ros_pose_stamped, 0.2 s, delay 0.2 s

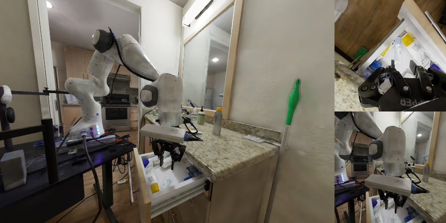R 635 66 -27, 0 0 -100, -96 -26 0, 44. Camera 829 -219 232, -58 80 -13, 80 59 5
pose: {position: {x: 0.6348, y: 0.0657, z: -0.0269}, orientation: {x: -0.795, y: 0.607, z: -0.002, w: 0.001}}
gripper: {position: 0.0438}

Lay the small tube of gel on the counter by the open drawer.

pose: {position: {x: 0.6348, y: 0.0671, z: -0.0482}, orientation: {x: -0.797, y: 0.604, z: 0.000, w: 0.000}}
gripper: {position: 0.0370}
